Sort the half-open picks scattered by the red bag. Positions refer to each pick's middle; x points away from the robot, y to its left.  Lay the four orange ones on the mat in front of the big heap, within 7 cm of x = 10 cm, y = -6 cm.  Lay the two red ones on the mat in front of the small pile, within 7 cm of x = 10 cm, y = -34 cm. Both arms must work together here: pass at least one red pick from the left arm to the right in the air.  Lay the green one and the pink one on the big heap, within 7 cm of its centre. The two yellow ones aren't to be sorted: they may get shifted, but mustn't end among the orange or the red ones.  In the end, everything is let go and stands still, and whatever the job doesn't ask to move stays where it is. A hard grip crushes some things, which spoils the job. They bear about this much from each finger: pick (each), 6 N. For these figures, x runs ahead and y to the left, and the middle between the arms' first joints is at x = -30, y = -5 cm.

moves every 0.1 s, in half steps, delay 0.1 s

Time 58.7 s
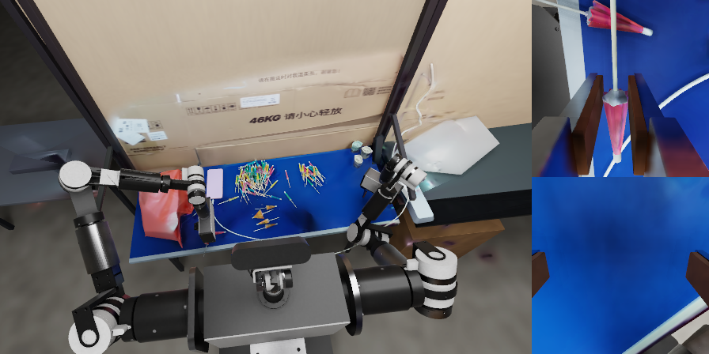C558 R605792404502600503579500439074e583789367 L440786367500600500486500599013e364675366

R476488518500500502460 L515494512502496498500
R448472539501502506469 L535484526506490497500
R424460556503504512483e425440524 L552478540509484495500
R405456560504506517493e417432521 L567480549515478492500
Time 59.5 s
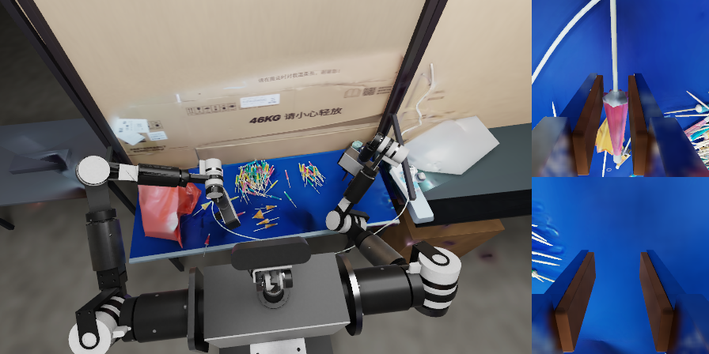C558 R574779422484599507573516434024e560770372 L462781384509598519456487589013e382668366

R375474505502502514500e456482479 L580502561521466488500
R376482491501502506500 L578504559519470490500
R373486480 L578504559517474492500
R376492473e499520488 L571504552513484495500
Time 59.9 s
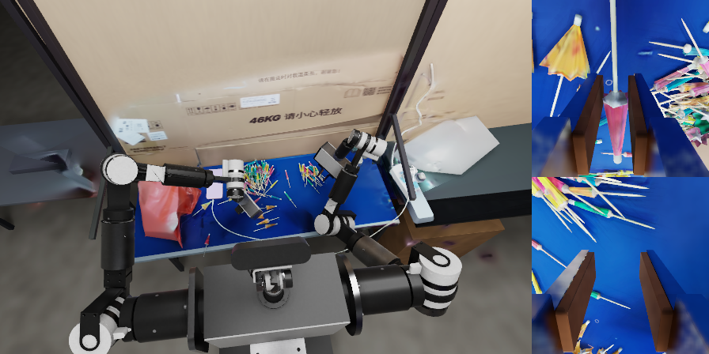C558 R546773422477597509569523432023e549766367 L480781397510593536434479573013e401666364

R381496467e505518492 L562504543506492497500
R383496467 L541504529e523536514
R381494469 L524504517e506532515
R387494470 L513504505
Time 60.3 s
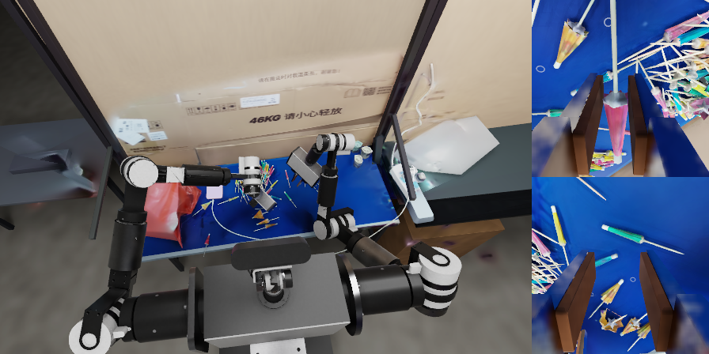C558 R520772416477597508569523432023e548769365 L491782406510591540429478567012e412670365

R395494471
R428496480
R457498489
R480498496 Le491512507
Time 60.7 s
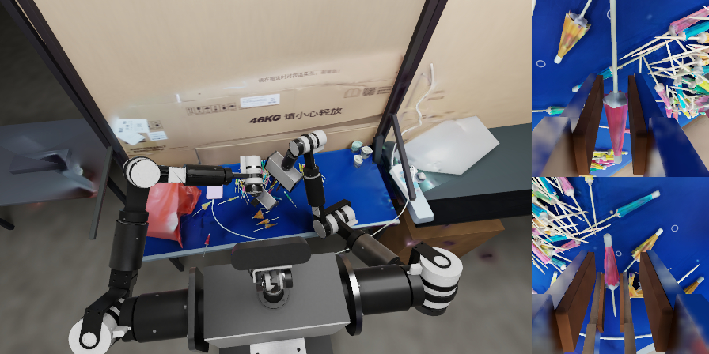C558 R500771410477597508570523432023e548767366 L492782406510591540430478567012e412672366

Le491512507
hold
hold
hold
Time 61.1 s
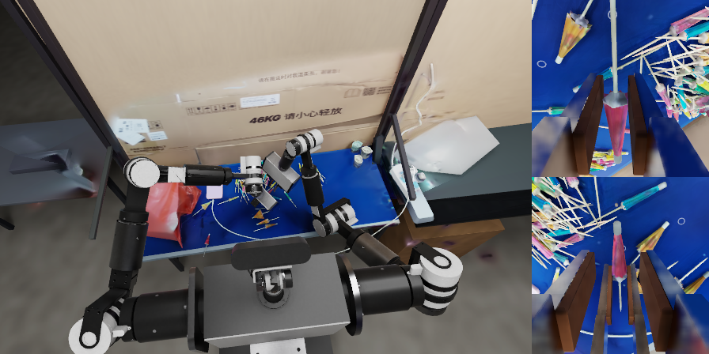C558 R499771410477597508570523432023e548766367 L492782406510591540430478568012e411673366

hold
hold
hold
hold
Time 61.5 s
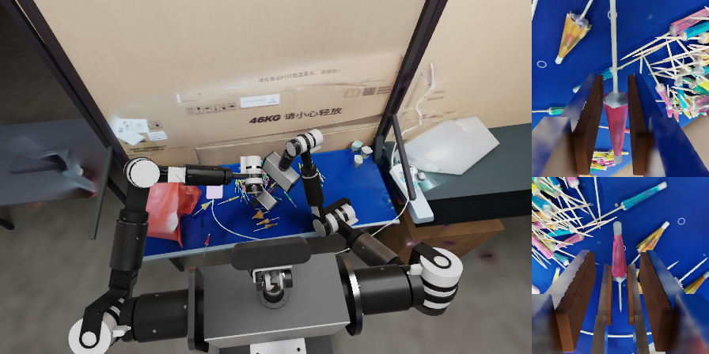C558 R499771410477597508570523432023e548767367 L492782406510591540430478568012e411673367

hold
R500510502
R499522506
R497536508
R495546510e529526507
R495534506e533520514
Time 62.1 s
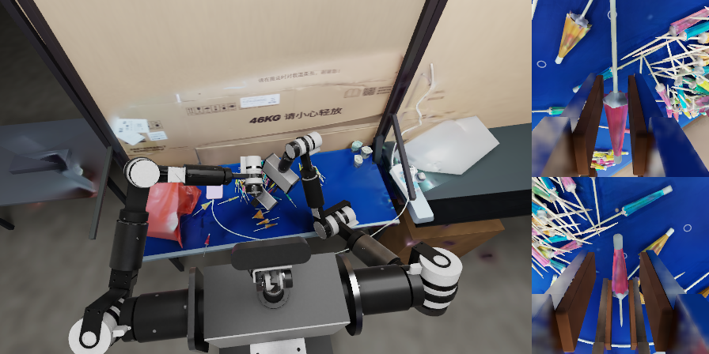C558 R499776412476597508570523432023e549769366 L492782406510591540430478568012e411673367

R500520504
R500510500500500500485
R500504500500500500484
R500500500500498500494e518500516
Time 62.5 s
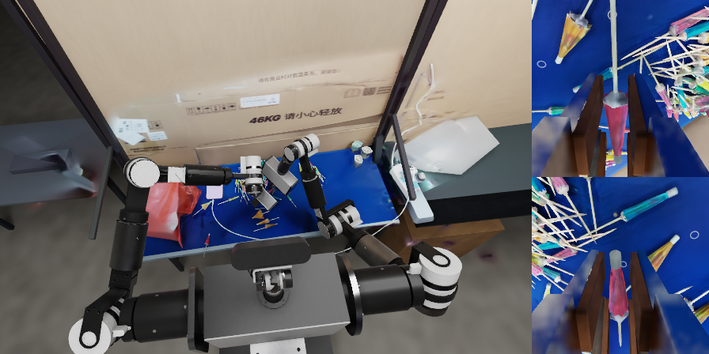C558 R498780412477597508570523432008e553771368 L492782406510591540430478568012e411673367

Re522498520
hold
hold
hold
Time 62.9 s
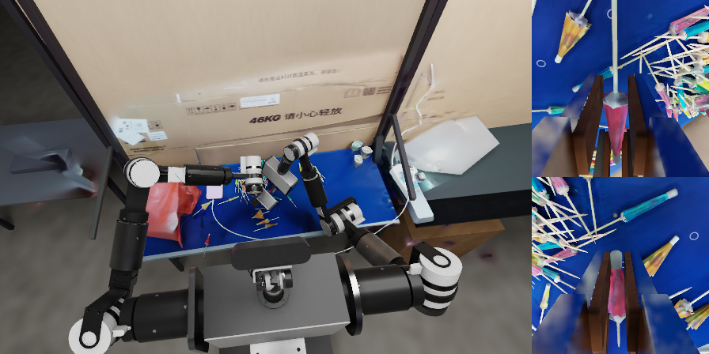C558 R498780412477597508570522432007e555771369 L492782406510591540430478568012e411673367

hold
hold
hold
hold
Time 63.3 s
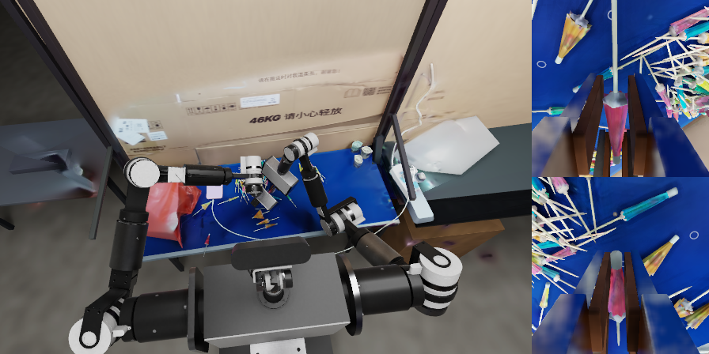C558 R498780412477597508570522433007e555771370 L492782406510591540430478568012e411673367

hold
L500500500500500500509
L500500500500500500509
hold
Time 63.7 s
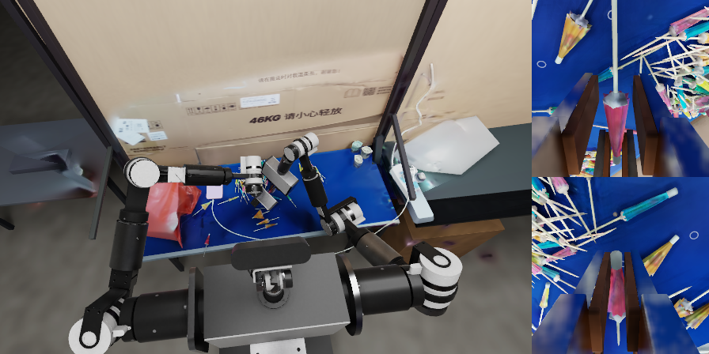C558 R498780412477597508570522433007e555771370 L492782406510591540430478568021e411673367

hold
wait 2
L495490493
L490482485
L475480469
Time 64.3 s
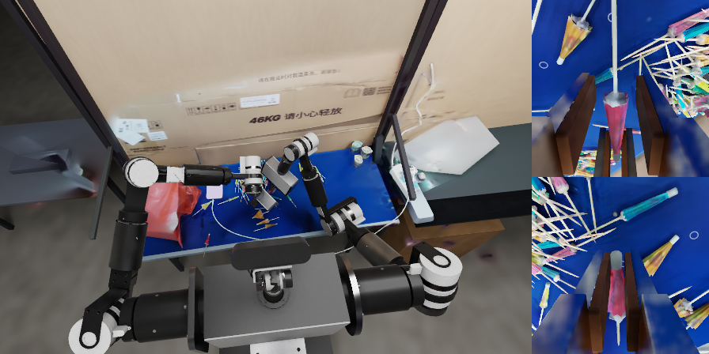C558 R498780412477597508570522433007e556771370 L491781405510591540430478568021e410672366

L461480454
Re517498514 L468486464
Re520498518 L478494478e476496501
L489498489e485506506
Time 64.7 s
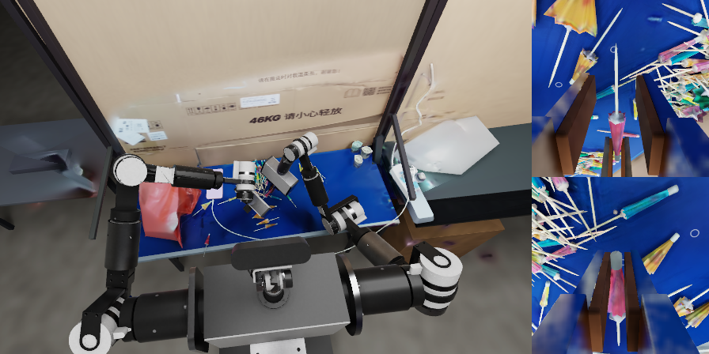C558 R498780412477597508570523433007e557771371 L484778397510591540430478567021e405667364

hold
hold
hold
hold
